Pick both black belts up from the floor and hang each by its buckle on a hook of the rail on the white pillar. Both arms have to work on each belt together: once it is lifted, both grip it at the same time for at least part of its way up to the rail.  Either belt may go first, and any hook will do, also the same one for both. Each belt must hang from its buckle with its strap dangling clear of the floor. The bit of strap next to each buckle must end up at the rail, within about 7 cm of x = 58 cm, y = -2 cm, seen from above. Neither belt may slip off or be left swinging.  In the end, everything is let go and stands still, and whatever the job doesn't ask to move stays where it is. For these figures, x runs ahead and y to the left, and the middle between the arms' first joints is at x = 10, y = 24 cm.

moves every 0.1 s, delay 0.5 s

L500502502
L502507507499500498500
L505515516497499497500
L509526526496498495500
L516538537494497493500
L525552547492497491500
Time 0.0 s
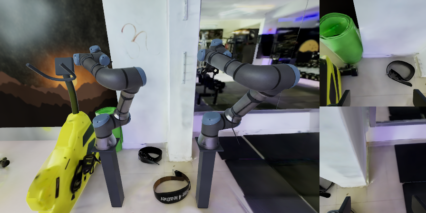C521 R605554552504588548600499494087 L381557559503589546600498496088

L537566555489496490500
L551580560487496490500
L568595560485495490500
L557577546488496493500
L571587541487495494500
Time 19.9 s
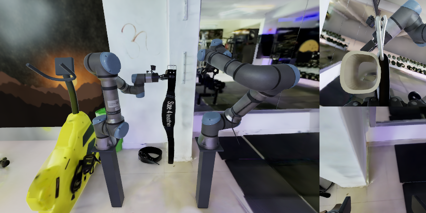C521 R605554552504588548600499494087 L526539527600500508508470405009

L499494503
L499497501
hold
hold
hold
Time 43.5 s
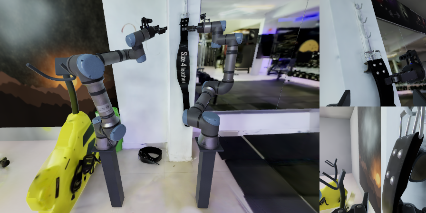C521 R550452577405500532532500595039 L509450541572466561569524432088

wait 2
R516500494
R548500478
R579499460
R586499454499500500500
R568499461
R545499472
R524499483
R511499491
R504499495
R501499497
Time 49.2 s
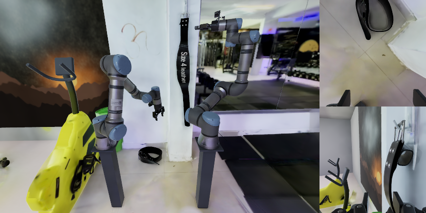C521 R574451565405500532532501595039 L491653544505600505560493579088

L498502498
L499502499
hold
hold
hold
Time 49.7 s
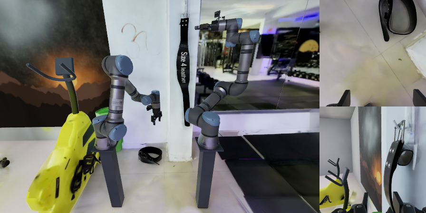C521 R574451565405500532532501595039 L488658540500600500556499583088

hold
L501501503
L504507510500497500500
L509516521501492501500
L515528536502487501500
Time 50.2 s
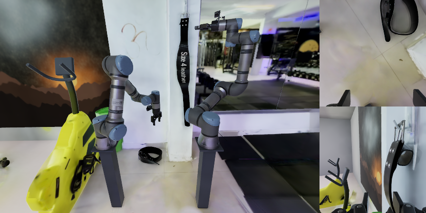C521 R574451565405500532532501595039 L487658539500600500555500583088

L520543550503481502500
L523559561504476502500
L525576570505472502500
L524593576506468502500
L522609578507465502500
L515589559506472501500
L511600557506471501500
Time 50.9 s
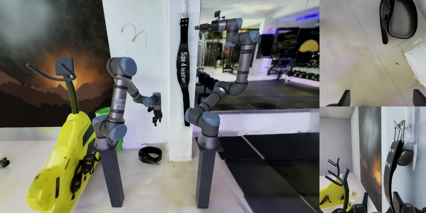C521 R574451565405500532532501595039 L491666548499600502545499589088

L506612553507469500500
L501630551508465500500
L499606539506472500500
L494616533507470500500
L488622526507469500500
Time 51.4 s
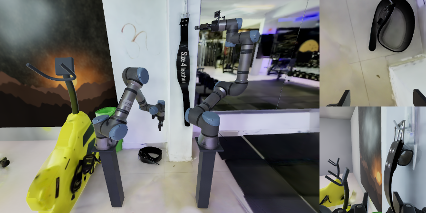C521 R574451565405500532532501595039 L497694569495600507515494599088

L482633520508467499500
L484606514506474499500
L480607507506474499500
L477604501506475499500
L474603496506475499500
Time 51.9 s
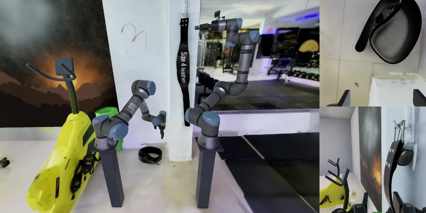C521 R574451565405500532532501595039 L496728582492599512483487598088

L473597492506477499500
L475582490505480499500
L481561491504486499500
L487539494503491500500
L493522497502495500500
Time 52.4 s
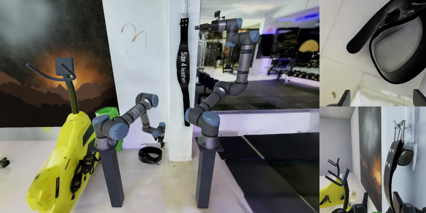C521 R574451565405500532532501595039 L490762585488598515456481588088

L496511499
L498505500
L500502501
hold
hold
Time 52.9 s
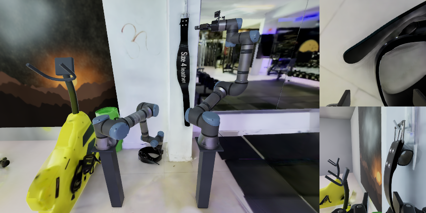C521 R574451565405500532532501595039 L484783582486597518442478578088

hold
hold
hold
hold
hold
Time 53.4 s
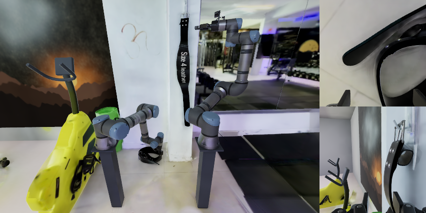C521 R574451565405500532532501595039 L484784582486597518441477577088

L499506501500500500460
L499512502500501500460
L499515503500501500460
L499519504500502500490
L499520505499502499463
L499520505499502499479
L498521505500502499495
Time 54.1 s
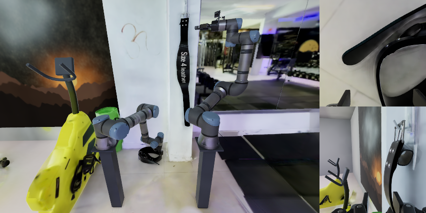C521 R574451565405500532532501595039 L484784583486597518441477577088

L498522505
L497523505
L498518504
L498518504
L498519504
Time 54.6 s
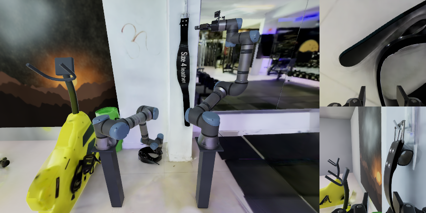C521 R574451565405500532532501595039 L484790584487597518442478579047

L498520504
L497519503
L497519503
L497517503
L498516503
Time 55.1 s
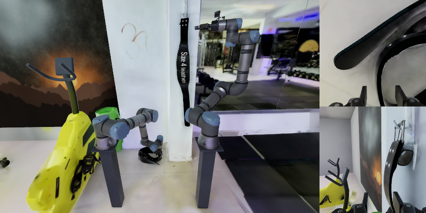C521 R574451565405500532532501595039 L483796585487597519443478579044

L498515503
L498514502
L498512502
L499510501
L499509501
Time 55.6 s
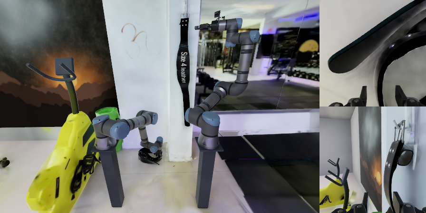C521 R574451565405500532532501595039 L482801586487597519443478579044

L499509501
L499508501
L499508501
L499507501
L499506501
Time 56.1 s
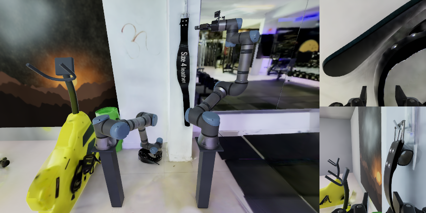C521 R574451565405500532532501595039 L482805587487597519443478579044

L499506501
L499505501
L499505501
L499505501
L499505501
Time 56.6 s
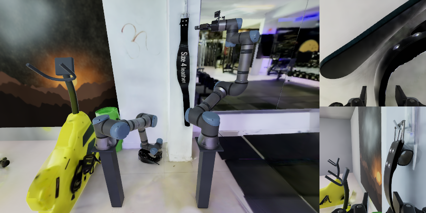C521 R574451565405500532532501595039 L482807587487597519443478579044

L499504501
L499504501
L499504501
L499504500
L499505500
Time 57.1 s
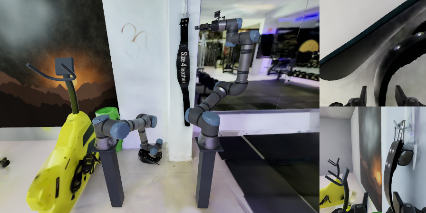C521 R574451565405500532532501595039 L481808588487597519443478579044

L499504500
L500503500
L500502500
hold
hold
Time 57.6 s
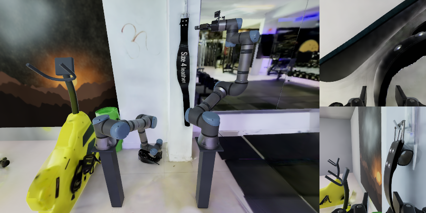C521 R574451565405500532532501595039 L481810588487597519443478579044

hold
L500501500500500500460
L500501500500500500460
L500500500500500500460
hold
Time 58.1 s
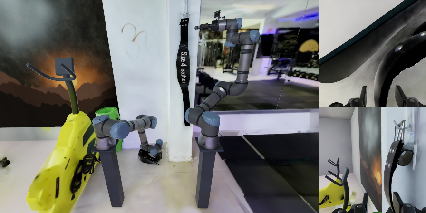C521 R574451565405500532532501595039 L481810588487597519443478579044

L500500500500500500464
L500500500500500500480
L500499500499500500488
L500496500499500500488
L500496501500500500488
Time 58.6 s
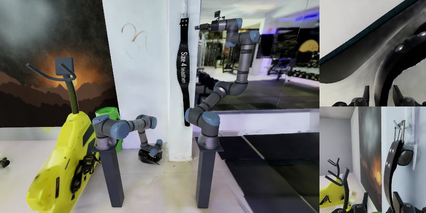C521 R574451565405500532532501595039 L481810588487597519443478579021

L500496501
L500496501
L501497502
L501497503
L501497503
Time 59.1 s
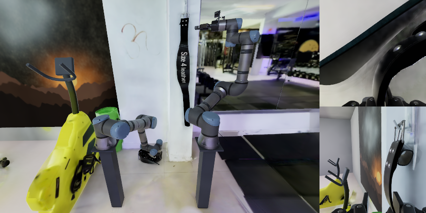C521 R574451565405500532532501595039 L481810588487598518443478579013

L501498502
L501499501
hold
hold
L496485501495498493490
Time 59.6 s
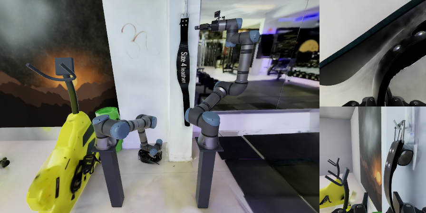C521 R574451565405500532532501595039 L481810587487597518443478579013

L491471503491496487490
L486457504488494480490
L482449504486492476490
L480446504485490474490
L478444504485489473490
L477445505485488472490
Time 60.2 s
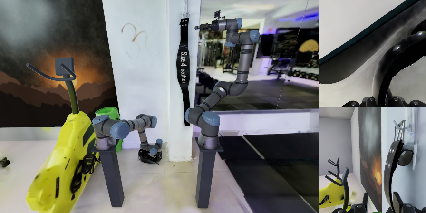C521 R574451565405500532532501595039 L480808588489598517442480579013

L476446505486487472490
L476449504487486472490
L476451503488484472490
L477454502489484472490
L478456501490483472490
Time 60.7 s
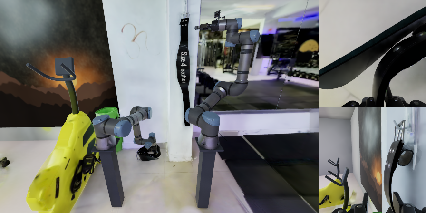C521 R574451565405500532532501595039 L475792590514599503433507574013

L481458498491483471490
L484460496492482471490
L487460493493482471490
L490460490494482471484
L494457486495483470483
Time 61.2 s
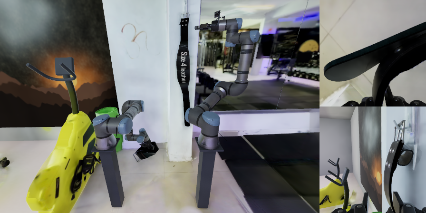C521 R574451565405500532532501595039 L467777592542591496429536561015

L498453483496484470482
L503447479497485470481
L507442475498485471482
L512433473499486471485
L515427470499487472487
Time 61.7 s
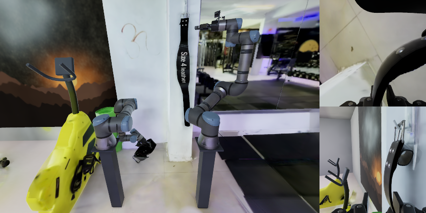C521 R574451565405500532532501595039 L463763590570572502435562544019

L518420470498488474488
L520414470496490475488
L516433478496493482488
L517429481493494485490
L517427482491494487490
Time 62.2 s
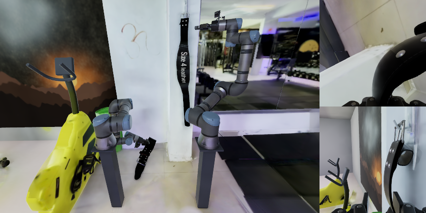C521 R574451565405500532532501595039 L465748585585551512449578535013

L519419484486495489490
L521412484482495491490
L517431488485497493490
L512452491489498496490
L507472494493499498490
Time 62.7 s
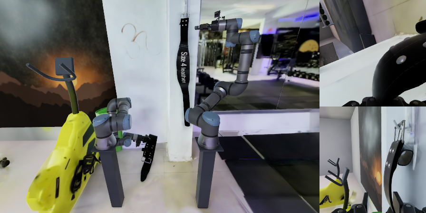C521 R574451565405500532532501595039 L470725577593533519463589528012

L504486497497500499490
L502493498
L501497499
hold
hold
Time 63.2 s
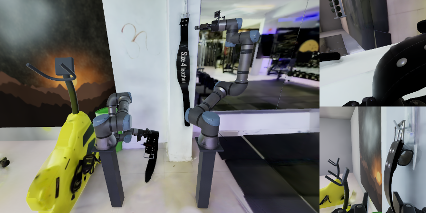C521 R574451565405500532532501595039 L475705574594528518469594513012

hold
hold
L505478498493499499490
L511455496487499498490
L516433493481498498490
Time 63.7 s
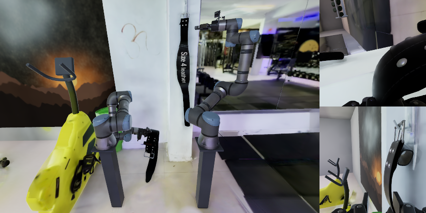C521 R574451565405500532532501595039 L476703574594528518470595512012

L519419492477498497490
L521411491475498497490
L516431492480499498490
L517429492480499498490
L517427491479499498490
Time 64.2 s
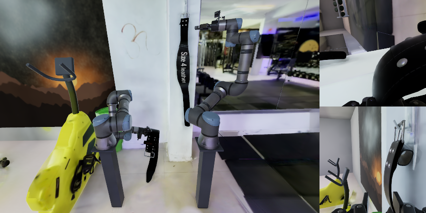C521 R574451565405500532532501595039 L477697573595528517471596506012

L519419491477499498490
L520412490475498498490
L516431492480499498490
L517429492480499498490
L517427492479499498490
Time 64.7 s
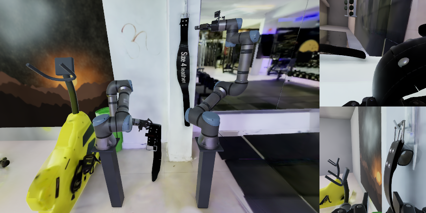C521 R574451565405500532532501595039 L483674571595528512474595484012

L519419491477498497490
L520412491475498497490
L516431492481499498490
L517429492480499498490
L518426492480499498490
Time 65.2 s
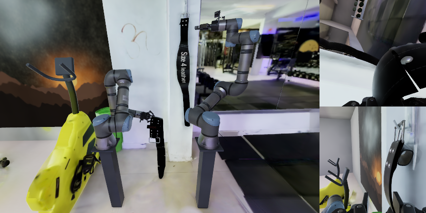C521 R574451565405500532532501595039 L488651569596527506477590462012

L521419492478498498490
L524412490477498498490
L520431492482499498490
L522430491482499499490
L525429489483499499490
